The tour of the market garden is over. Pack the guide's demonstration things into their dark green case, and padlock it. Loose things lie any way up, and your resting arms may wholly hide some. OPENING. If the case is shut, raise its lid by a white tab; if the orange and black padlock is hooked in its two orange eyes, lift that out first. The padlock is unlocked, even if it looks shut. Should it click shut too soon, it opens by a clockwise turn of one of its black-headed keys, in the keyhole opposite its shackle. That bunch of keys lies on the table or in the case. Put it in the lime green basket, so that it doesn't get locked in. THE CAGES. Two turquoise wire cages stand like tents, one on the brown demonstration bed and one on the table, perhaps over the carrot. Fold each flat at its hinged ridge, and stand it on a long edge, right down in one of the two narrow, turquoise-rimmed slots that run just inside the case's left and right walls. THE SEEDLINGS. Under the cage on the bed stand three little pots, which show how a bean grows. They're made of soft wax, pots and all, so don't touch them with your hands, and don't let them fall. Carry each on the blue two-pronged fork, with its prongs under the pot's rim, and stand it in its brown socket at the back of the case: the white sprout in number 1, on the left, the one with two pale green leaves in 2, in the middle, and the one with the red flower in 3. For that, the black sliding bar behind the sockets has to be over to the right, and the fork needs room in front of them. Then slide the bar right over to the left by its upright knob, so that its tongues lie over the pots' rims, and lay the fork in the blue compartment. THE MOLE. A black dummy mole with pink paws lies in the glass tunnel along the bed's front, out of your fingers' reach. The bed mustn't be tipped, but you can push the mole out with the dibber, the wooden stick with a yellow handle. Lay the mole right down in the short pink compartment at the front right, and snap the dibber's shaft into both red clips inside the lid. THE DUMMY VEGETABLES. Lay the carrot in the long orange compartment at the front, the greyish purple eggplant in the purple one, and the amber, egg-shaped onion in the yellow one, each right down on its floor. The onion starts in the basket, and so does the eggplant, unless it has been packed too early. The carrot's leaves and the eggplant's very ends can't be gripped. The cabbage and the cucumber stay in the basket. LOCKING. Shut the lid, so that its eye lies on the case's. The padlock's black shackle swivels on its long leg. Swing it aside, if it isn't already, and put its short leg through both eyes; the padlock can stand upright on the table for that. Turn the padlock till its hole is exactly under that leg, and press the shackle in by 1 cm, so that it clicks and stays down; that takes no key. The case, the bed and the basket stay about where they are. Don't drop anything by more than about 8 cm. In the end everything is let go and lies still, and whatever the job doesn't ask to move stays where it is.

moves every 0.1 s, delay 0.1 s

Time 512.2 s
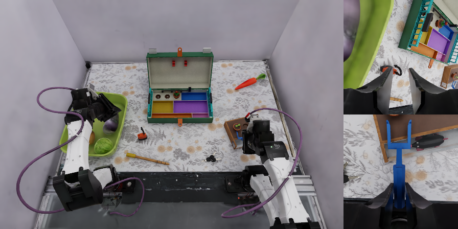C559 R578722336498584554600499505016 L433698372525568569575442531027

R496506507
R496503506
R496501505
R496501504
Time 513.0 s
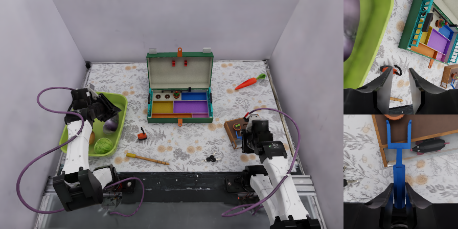C559 R577724337498584555600499505016 L433698372525568569575442531027

R498500500
R498500500
hold
hold
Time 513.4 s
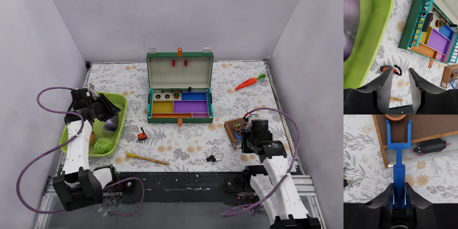C559 R577724338497584555600499506016 L433698372525568569575442531027

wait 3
R499501501498500500490
R497502503497499500490
R497502503497499500490
R498500504
R499497508500500500490
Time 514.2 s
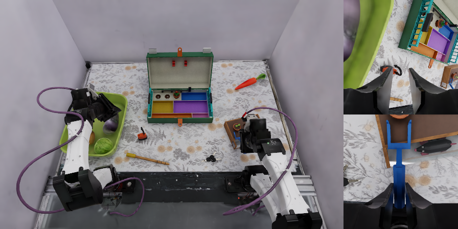C559 R576725338496586551600500507016 L433698372525568569575442531027

R499496512
R499496516
R499494518
R499492518
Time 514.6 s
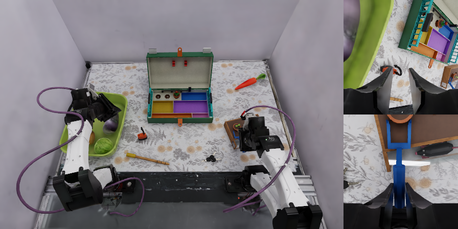C559 R576727340496587550600500507016 L433698372525568569575442531027

R500492513
R500491512
R500490512
R500490514
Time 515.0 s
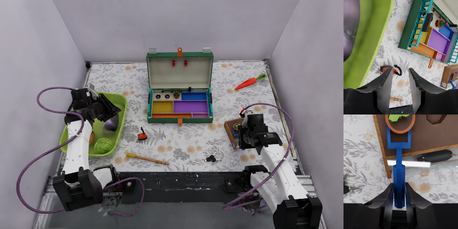C559 R576727343496587550600500507016 L433698372525568569575442531027

R500490515503501500490
R500490513503501500490
R500490510504500500490
R501490507503500500490
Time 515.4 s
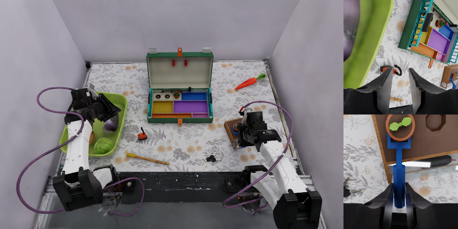C559 R575727345496587549600500507016 L433698372525568569575442531027

R501491505
R501492505
R501492505
R501492504
R501493504
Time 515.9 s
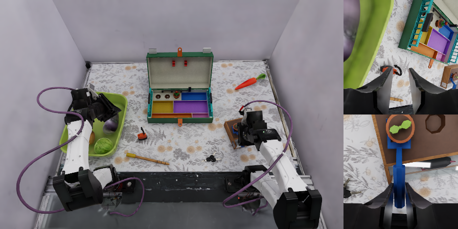C559 R575726346496587550600501507016 L433698372525568569575442531027

R501496501
hold
hold
hold
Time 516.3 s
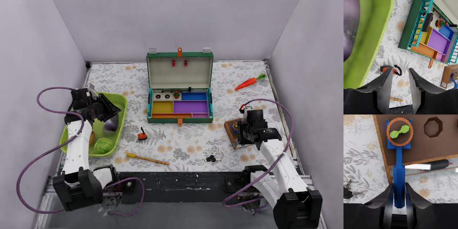C559 R575725347496586551600501507016 L433698372525568569575442531027

R500492499
R500483499
R500479500
R500481500
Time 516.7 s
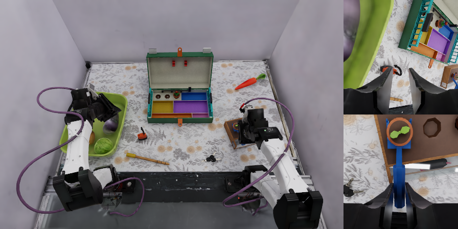C559 R575722347496586552600500508016 L433698372525568569575442531027

R484482501498501500490
R469480504497502500490
R458479509497503500490
R459481511498507500490
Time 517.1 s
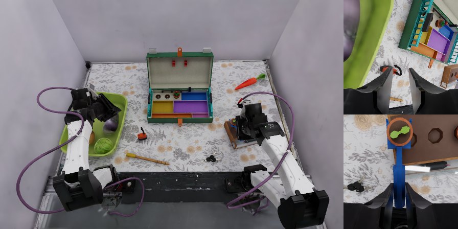C559 R571715348493585553599501511016 L433698372525568569575442531027

R468486511498511499490
R470488510499512498490
R469483512501511498490
R469484513501510498490
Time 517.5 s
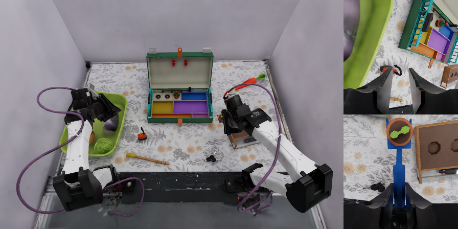C559 R555708352492587549599502512016 L433698372525568569575442531027

R468487514501510498490
R469489515501510498490
R468491516501509498490
R468493518501508498490
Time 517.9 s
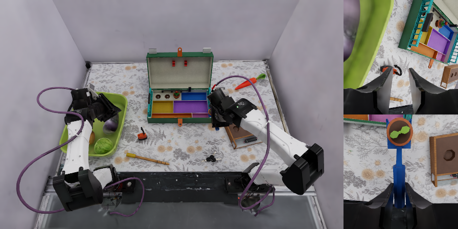C559 R542703357493587550600502509016 L433698372525568569575442531027

R467496520501508498490
R468498520501507497490
R467500521501507497490
R467501522502507497490
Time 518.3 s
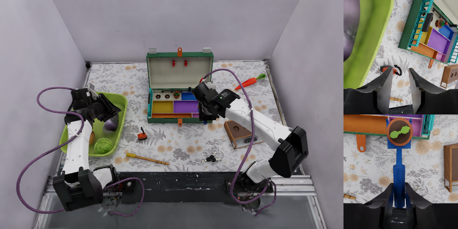C559 R530701363494587549600503507016 L433698372525568569575442531027

R468501522502506497490
R468501522502506497490
R468501522502506497490
R468502522502506497490
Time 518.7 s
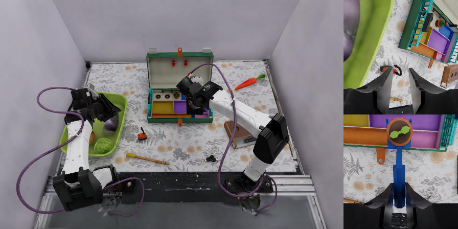C559 R519701370495587549600503505016 L433698372525568569575442531027

R468504522501505497490
R469505522501505496490
R470506521501505496490
R473512522501505495490
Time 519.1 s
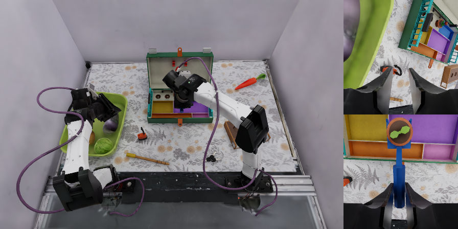C559 R504701379495586550600504503016 L433698372525568569575442531027

R475517523501504495490
R479521524501504495490
R482527525501504495490
R485530526501504495490
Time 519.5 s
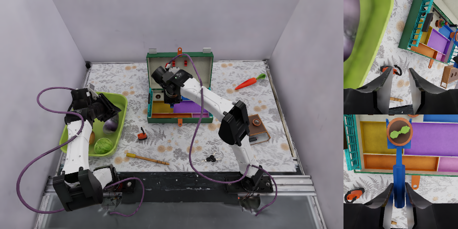C559 R494704387495586550600504502016 L433698372525568569575442531027

R488529526501504495490
R494522520501504496490
R500515513501503496490
R504514511501503496490
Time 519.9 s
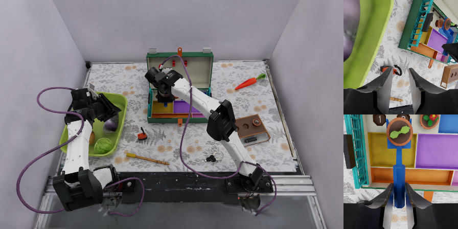C559 R487713394496587549600503502016 L433698372525568569575442531027

R503515514502503497490
R502519517502503497490
R504519514501503496490
R504517514502503497490
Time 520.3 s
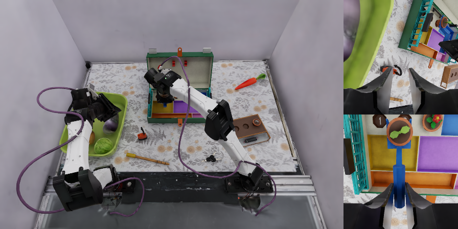C559 R486715395496587549600503502016 L433698372525568569575442531027

R504513513503503497490
R505511512503502498490
R505513512503502498490
R506516512502502497490
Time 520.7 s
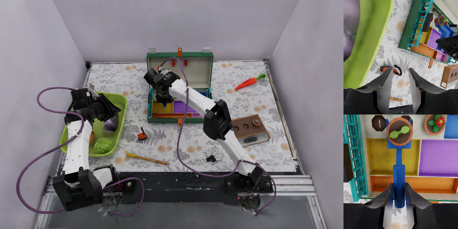C559 R486718397496587549600503502016 L433698372525568569575442531027

R508520510501503496490
R508521509501502496490
R508520507501502496490
R508517506501502496490
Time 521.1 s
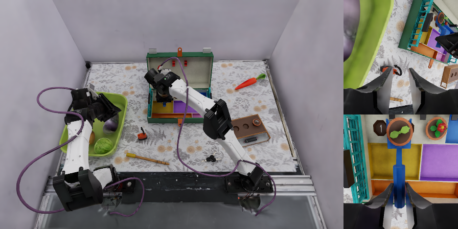C559 R485720399496586550600504501016 L433698372525568569575442531027

R508513506501502496490
R508510506501502496490
R508510505501503496490
R508510505501503496490
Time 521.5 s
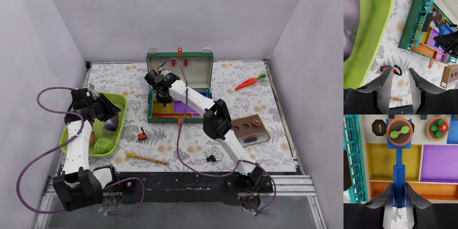C559 R485721399496586550600503502016 L433698372525568569575442531027

R508509505501503496490
R507508504501502497490
R505505502
R503503501
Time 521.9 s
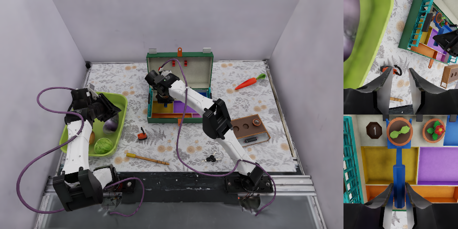C559 R487723400499586551600501500016 L433698372525568569575442531027

hold
R498497500
R499498499
R499498499
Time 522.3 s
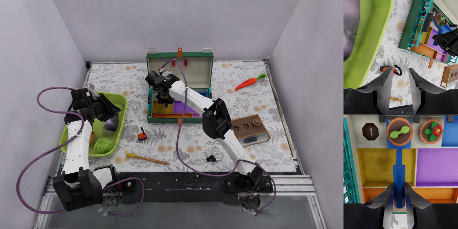C559 R488724400501586551600500500016 L433698372525568569575442531027

R499498499
R499498499
R499498499
R499498499
R499498499
R499498499
R499499500498500500490
R499500502
R499500502497500501490
R500504501497500500490
R502508499496500500490
R502510500496500500490
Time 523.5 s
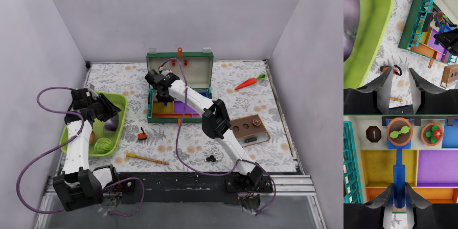C559 R487723401500586551600500499016 L433698372525568569575442531027

R501512500496500500490
R500514500496500500490
R500515500496500500490
R499515499497499501490
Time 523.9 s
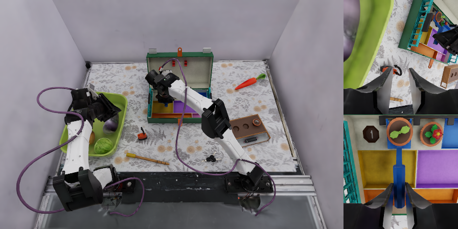C559 R487724401501587550600499499016 L433698372525568569575442531027

R499514500
R499514500
R499508500
R498502502
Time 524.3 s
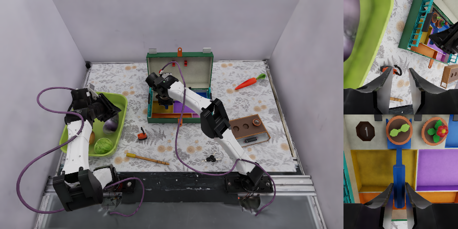C559 R488729401502587548600498499016 L433698372525568569575442531027

R498500501
hold
hold
hold
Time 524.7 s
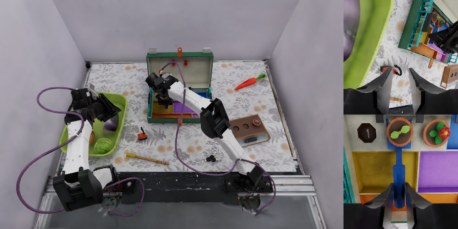C559 R487729401501587549600499499016 L433698372525568569575442531027

hold
R500497500
R499496500
R499495500
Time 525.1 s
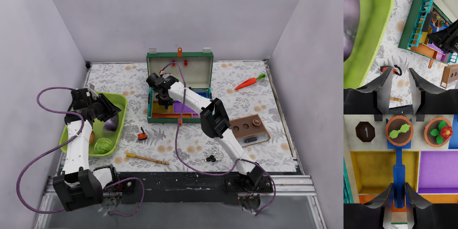C559 R488730401500588547600500499016 L433698372525568569575442531027

R499495500
R500496500
R500497493
R500499485
R499498476
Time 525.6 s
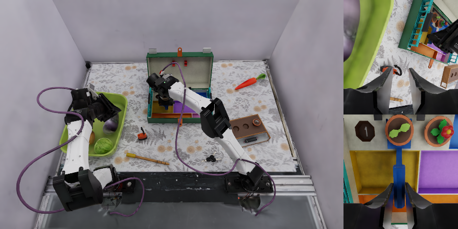C559 R488731401500588547600500500016 L433698372525568569575442531027

R497496470
R496497476
R494497482
R494487485
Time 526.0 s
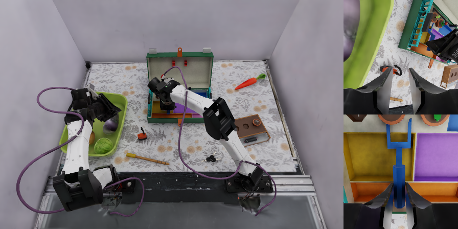C559 R489731394500589546600500501016 L433698372525568569575442531027

R496479484502502500490
R508472477502503500490
R519469472502503500490
R531470469502503499490
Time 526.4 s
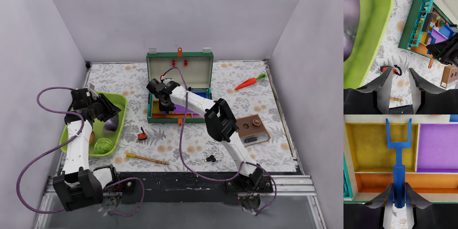C559 R490727389499589546600501500016 L433698372525568569575442531027

R535474473502504499490
R535480477503504500490
R536487479503504499490
R527494484502504499490
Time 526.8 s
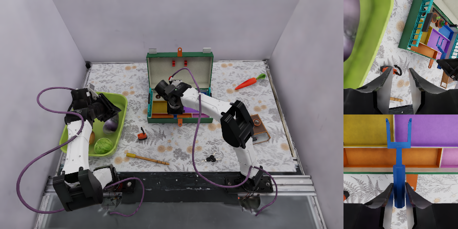C559 R500719379499589546600501500016 L433698372525568569575442531027

R527493486503504499490
R529492487503504499490
R538493483502505499490
R531492488502505499490
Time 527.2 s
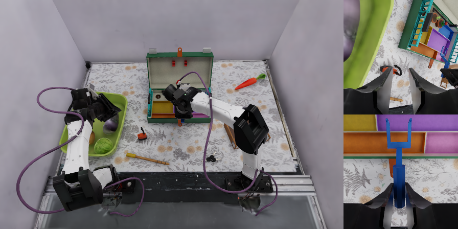C559 R509717372500589545600501499016 L433698372525568569575442531027

R531490489503504499490
R532492487502504499490
R539496481501504497490
R533496485501504497490
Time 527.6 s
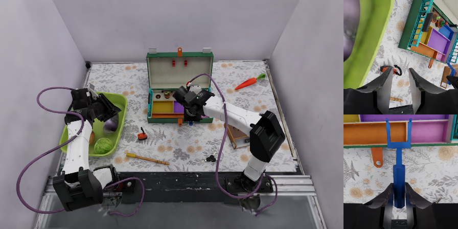C559 R519713367500588547600503496016 L433698372525568569575442531027

R533494485501503497490
R536496483500503496490
R543498478499503495490
R537498482498503495490
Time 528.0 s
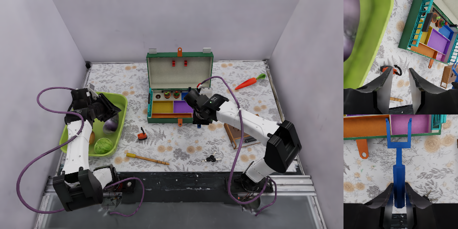C559 R528709362499587549600505494016 L433698372525568569575442531027

R536497482498502495490
R538499481498502494490
R544503476496502494490
R537502479496501494490
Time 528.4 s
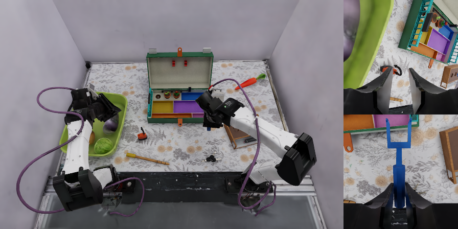C559 R538706356500586550599505491016 L433698372525568569575442531027

R537504482496501495490
R538509483496501495490
R545514480494501494490
R536511483495500495490
